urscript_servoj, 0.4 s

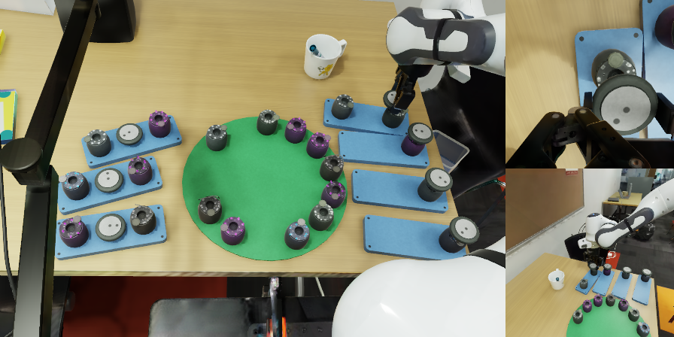R joints -45 75 37 -69 -48 128 -76, 681 -249 91, -1 0 -100, -97 26 1, 62. Camera -12 202 877, 53 -10 -84, -5 -100 9
servoj([-0.7859, 1.3068, 0.6448, -1.1983, -0.8297, 2.2377, -1.3254])
rq_move(77)

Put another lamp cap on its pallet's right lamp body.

servoj([-0.7897, 1.3397, 0.6400, -1.1598, -0.8318, 2.2495, -1.3641])
rq_move(191)
